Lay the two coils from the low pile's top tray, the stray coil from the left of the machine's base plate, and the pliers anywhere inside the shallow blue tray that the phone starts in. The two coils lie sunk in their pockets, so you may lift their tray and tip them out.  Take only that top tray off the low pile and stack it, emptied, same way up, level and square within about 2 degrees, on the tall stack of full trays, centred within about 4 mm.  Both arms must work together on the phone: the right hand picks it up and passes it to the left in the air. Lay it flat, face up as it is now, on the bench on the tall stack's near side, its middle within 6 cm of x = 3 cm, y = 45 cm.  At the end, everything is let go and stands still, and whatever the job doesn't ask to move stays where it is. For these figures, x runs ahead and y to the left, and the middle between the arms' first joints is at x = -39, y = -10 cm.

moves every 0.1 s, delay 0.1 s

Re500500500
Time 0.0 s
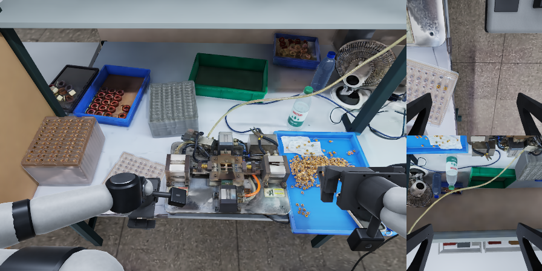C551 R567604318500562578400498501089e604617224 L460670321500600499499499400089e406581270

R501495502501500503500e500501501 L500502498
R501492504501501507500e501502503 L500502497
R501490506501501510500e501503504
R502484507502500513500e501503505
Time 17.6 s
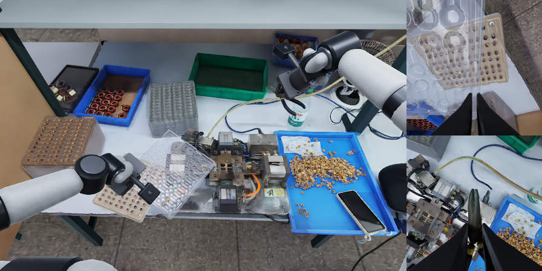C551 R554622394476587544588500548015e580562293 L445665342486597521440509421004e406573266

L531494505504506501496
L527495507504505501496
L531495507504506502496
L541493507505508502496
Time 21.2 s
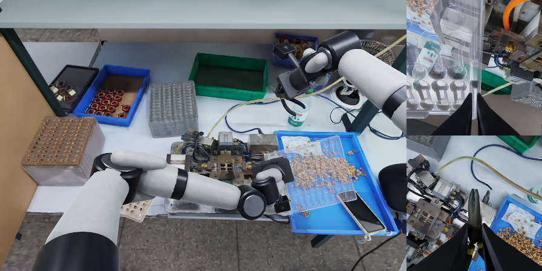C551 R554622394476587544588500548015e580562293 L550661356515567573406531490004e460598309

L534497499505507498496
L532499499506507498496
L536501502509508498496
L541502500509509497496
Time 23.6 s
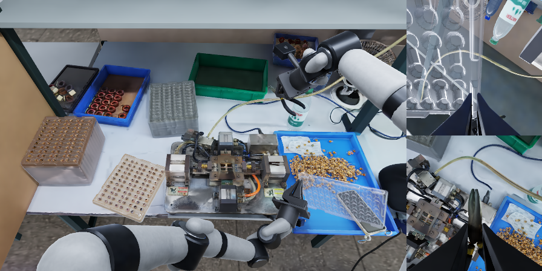C551 R554622394476587544588500548015e580562293 L575671348548484586424542550004e489633290

L505495497
L504495497
L504495498
L503496499
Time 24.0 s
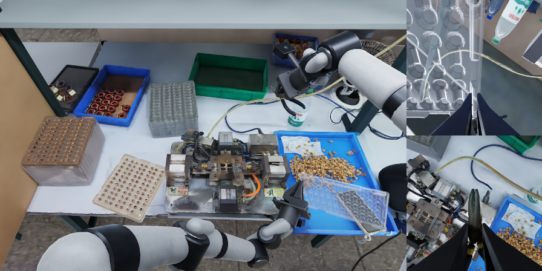C551 R554622394476587544588500548015e580562293 L576671347548483586425542551004e489634290

L501498499
hold
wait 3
L499499502496499502496
L498497504493498504496
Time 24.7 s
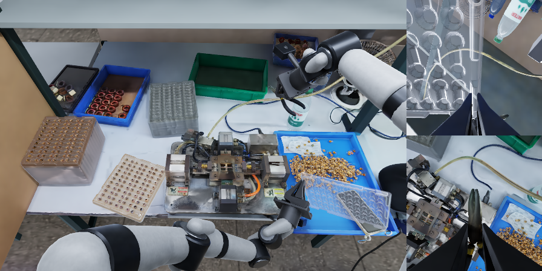C551 R554622394476587544588500548015e580562293 L577670347549483586425543551004e489632291

L496493510488497507496
L492493515485496510496
L492490515484496510496
L491490517484495510496
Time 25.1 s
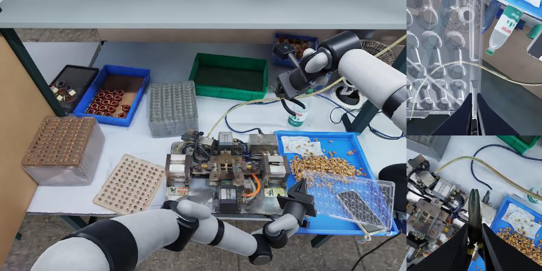C551 R554622394476587544588500548015e580562293 L577667348547503588420545541004e483624298

L490490516484495510496
L489491515484495510496
L486491513484495510496
L483491512484494509496
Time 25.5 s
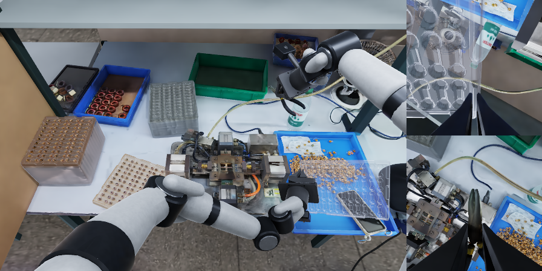C551 R554622394476587544588500548015e580562293 L574663352540530587413542525004e477611305

L475492510484493508496
L469493508484492508496
L462496504486492506496
L459497502489492504497
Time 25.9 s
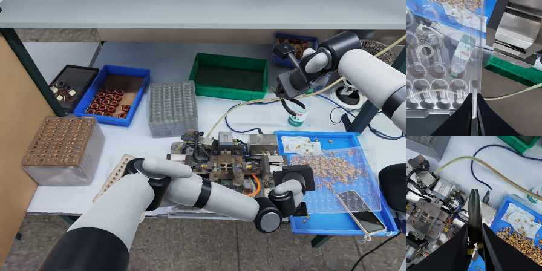C551 R554622394476587544588500548015e580562293 L566660355528552580408537508004e469602309

L458501500490492503497
L458500500491492503497
L459499499492492502497
L459499499493491501497
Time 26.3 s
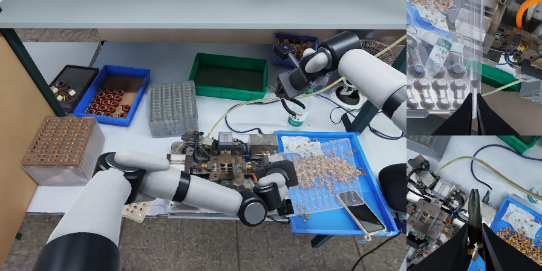C551 R554622394476587544588500548015e580562293 L551659354519564575406535494004e459597309

L471499501495494501497
L472498500495494501497
L467497498493493501497
L460499497492492502497
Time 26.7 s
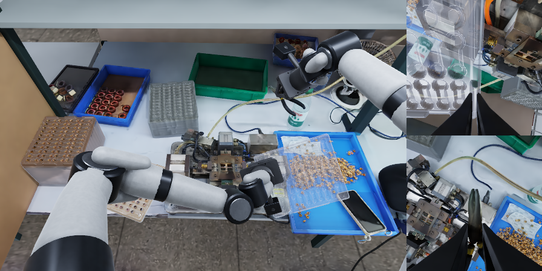C551 R554622394476587544588500548015e580562293 L539659352513570571407533484004e450594307

L470499501495494502497
L471499499495494501497
L467498496493493500497
L459498497492492501497
